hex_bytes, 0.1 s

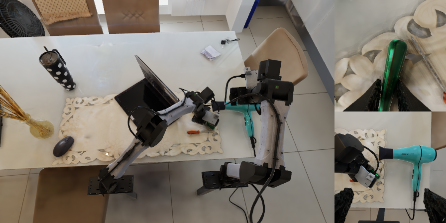R 313 682 415, -2 89 45, 100 0 6, 94. L 218 976 436, 44 89 -10, -48 14 -86, 24. Camera 996, 1 89 45, 100 -1 0

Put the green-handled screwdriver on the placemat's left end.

8008008008008008000007FB7FD7FA7F08087FCCD4
